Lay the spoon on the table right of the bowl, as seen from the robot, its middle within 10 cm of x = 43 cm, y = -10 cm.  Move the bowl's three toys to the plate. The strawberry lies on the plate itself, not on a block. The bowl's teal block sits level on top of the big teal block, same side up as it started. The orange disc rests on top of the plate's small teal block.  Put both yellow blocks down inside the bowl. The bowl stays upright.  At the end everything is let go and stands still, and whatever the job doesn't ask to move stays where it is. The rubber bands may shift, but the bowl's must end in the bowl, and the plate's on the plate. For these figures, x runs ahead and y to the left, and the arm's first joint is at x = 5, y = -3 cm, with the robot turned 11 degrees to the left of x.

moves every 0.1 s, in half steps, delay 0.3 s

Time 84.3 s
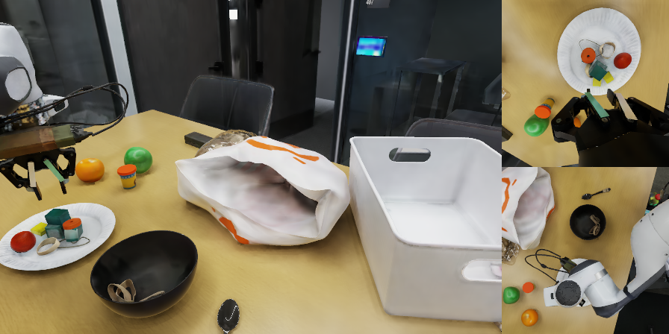C527 R387592402494599511413501450041e409480287

R488510508
R489510509
R491510509
R495506509
R500502509
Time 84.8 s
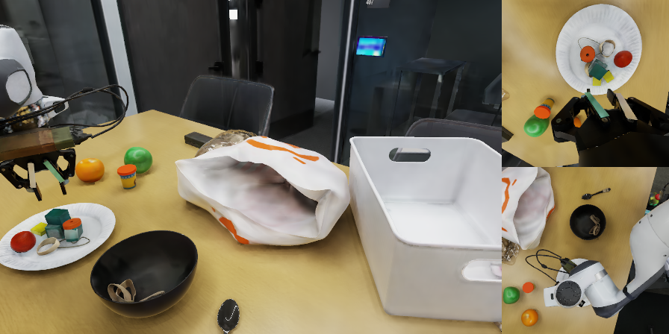C527 R386593402494599512412500452041e409480288

R504498509
R505498506
R505498502
R506500499
R505500497
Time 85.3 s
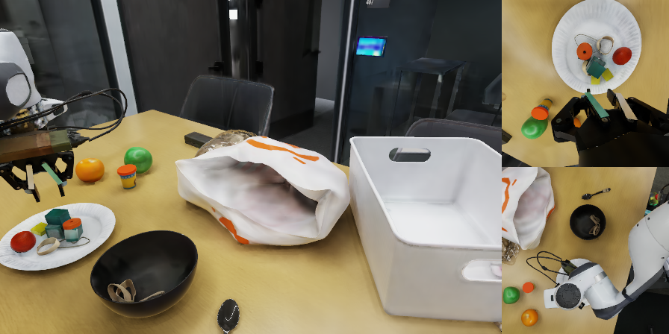C527 R384594404494599512412500453041e409481289

R505500496
R503500497
R502500495
R500500496
R500500496
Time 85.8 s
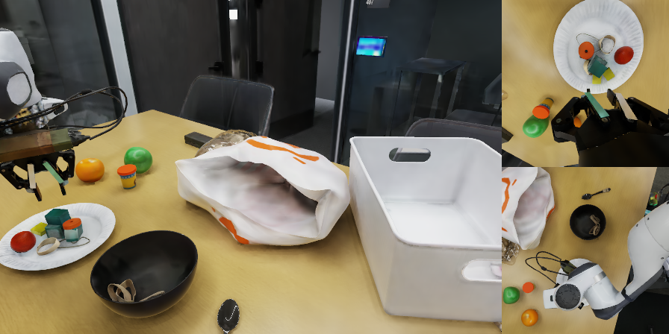C527 R385594404495599512412501453041e409481290

R500500496
R500500496
R500500496
R499524498
R498542501501500502500
R499552503
R498556505503500503495
R497550508505500502495
R497542508505500502495
R496534506507500501500
R496528506507500501500
R498524505507500501500
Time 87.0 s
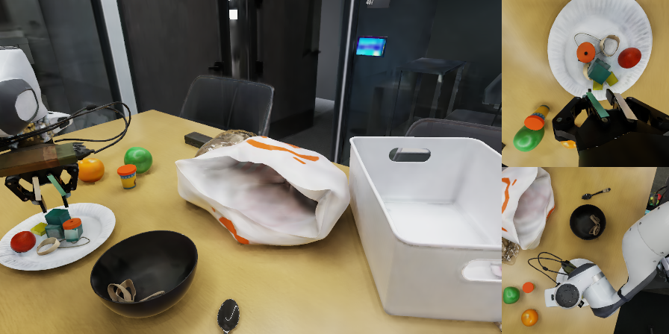C527 R385602403494599510412500453036e409483293

R498520505
R499518503504500500500
R500518500
R500514500
R499510503
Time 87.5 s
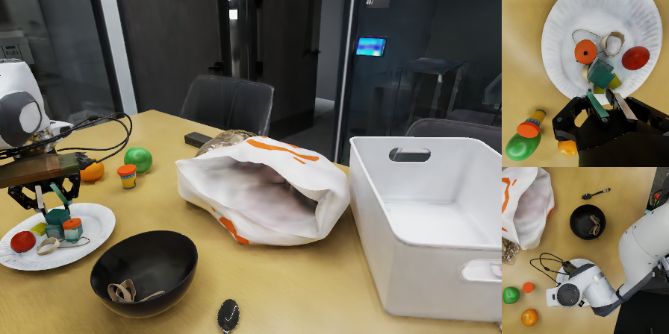C527 R385607403494599510412500453036e408484295

R500506504
R500504504
R500504504
R500504504
R499504503
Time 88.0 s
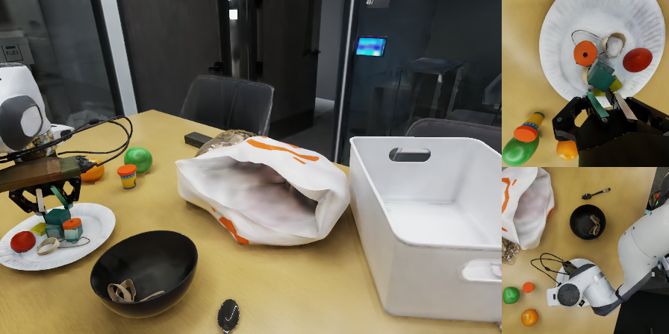C527 R385608403494599509412499453036e408484296

hold
hold
hold
hold
hold
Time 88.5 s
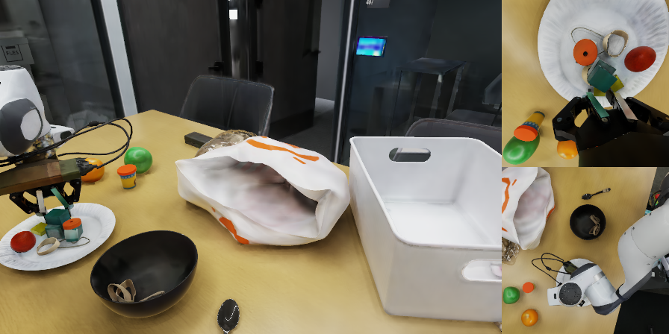C527 R384609403494599512412500453036e408484296

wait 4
R500496500497500499464
R500496500497500499464
R500496500497500499467
R500498500498500501474
R500498500498500501474
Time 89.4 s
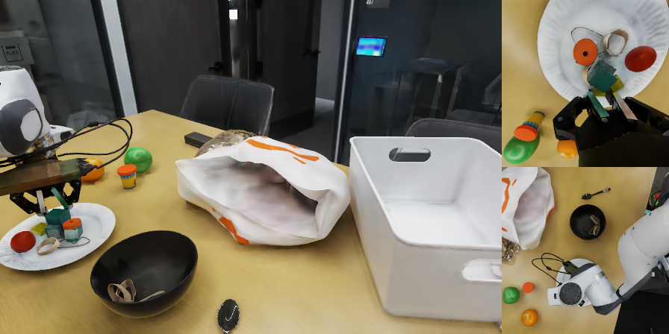C527 R384609403494599512412500453030e408484296

R500498500498500501474
hold
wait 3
R496486502
R494472507
R493446508
